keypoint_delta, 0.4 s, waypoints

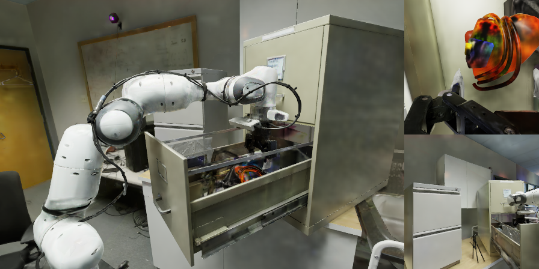R 194 308 689, -5 100 -3, -38 1 92, 80. Camera 590, -1 24 97, 100 5 0

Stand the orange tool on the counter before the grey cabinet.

R495570497489499502489497492
